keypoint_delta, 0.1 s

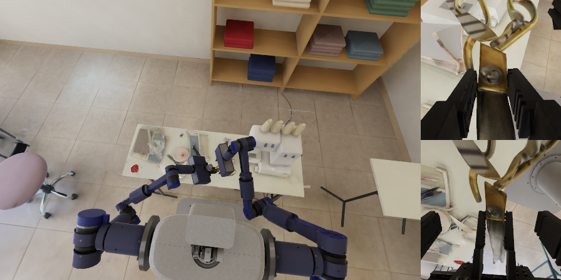R 70 1071 370, -19 98 2, 23 7 -97, 67. L 42 1111 360, 74 64 19, 25 -1 -97, 21. Camera 1312, 2 90 44, 100 -2 0

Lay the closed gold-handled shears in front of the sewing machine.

R500500500501501496499500504 L502499500495501518506500477
